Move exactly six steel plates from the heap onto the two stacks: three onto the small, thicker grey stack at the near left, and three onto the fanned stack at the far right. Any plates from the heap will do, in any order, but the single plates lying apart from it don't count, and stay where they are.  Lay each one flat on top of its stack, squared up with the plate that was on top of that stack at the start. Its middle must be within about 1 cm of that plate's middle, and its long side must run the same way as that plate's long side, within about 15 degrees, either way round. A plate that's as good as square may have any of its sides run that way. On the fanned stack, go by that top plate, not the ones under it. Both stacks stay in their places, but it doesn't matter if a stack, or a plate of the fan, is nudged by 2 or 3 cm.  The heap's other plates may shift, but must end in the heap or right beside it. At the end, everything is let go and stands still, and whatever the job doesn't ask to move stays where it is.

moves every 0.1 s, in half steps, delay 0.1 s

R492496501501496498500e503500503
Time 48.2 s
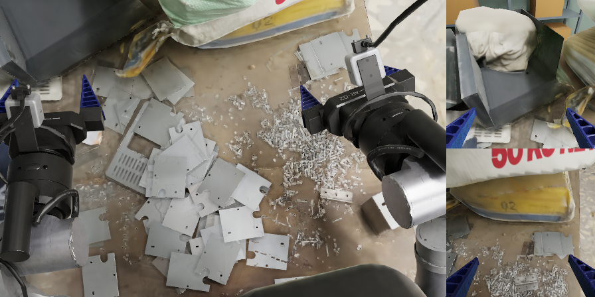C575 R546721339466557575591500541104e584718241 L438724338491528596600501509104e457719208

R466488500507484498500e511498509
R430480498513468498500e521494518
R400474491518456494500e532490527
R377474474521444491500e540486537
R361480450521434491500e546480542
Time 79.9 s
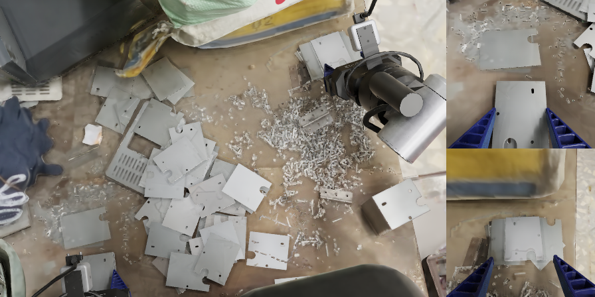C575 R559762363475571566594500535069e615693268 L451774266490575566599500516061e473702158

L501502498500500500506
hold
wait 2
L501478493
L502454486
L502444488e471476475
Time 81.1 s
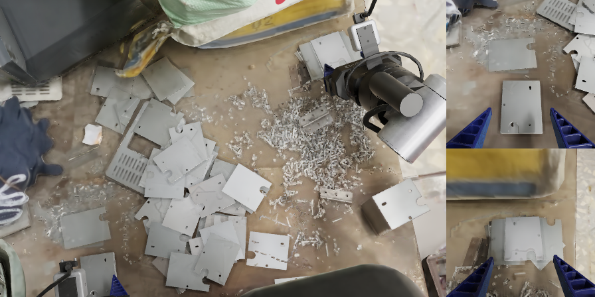C575 R559762363475571566594500535069e615693268 L451764263490575566599500516068e468700156

hold
L503500508497504500500e498510509
L512506529496512502500e497530531
L525506560496522502500e496554560
L542506580494532500500e495568585
L557496596497540500500e495570604
L570484597499546502500e497560611
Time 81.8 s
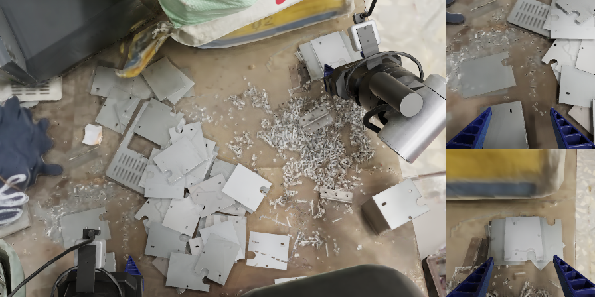C575 R559762363475571566594500535069e615693268 L463765279507579561599501487068e468710171

L575474588500546500500e500548608
L566472570501540498500e501532591
L540480542501526498500e502516557
L514490517500510500500e502506523
L502498504
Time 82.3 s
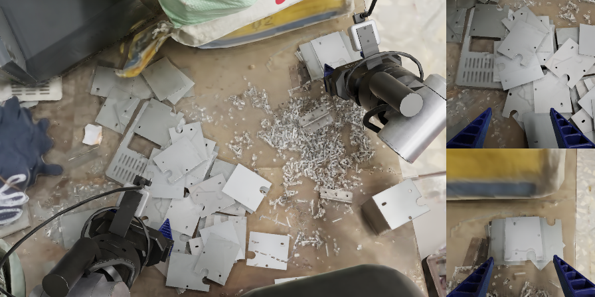C575 R559762363475571566594500535069e615693268 L475761291522579558593501463068e467718188

hold
hold
hold
L502504507500502500500e499502507
L504514520499512502500e491506529
L507522538495524503500e479510561
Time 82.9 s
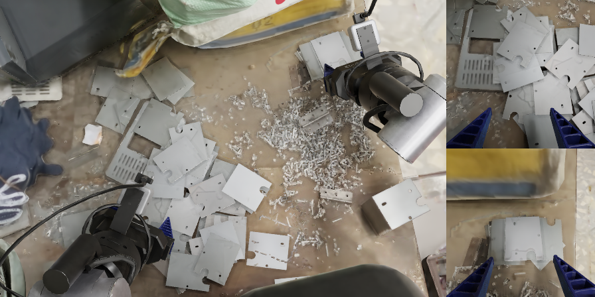C575 R559762363475571566594500535069e615693268 L475762293524579556591501459068e466718194

L504526554493534505500e470508590
L505518568493540505500e467502606
L507506572495540503500e469492616
L510488572497538500500e473482611
L511480562497534497500e478476600
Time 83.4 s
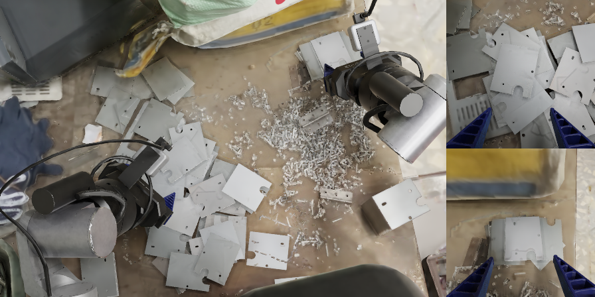C575 R559762363475571566594500535069e615693268 L479765308540582541571501429068e460718215

L511476549500528497500e485476579
L505482531500516497500e492484546
L498494512e496492517
L496500502
hold
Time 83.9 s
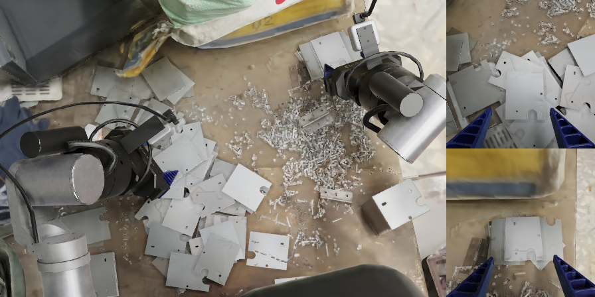C575 R559762363475571566594500535069e615693268 L481762315546581535561499420068e458714229

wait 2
L507514504e497498503
L525546511494500500500e497496510
L538574511490500502500e497492519
L529564506492500503500e497492516
L511532499e498496509
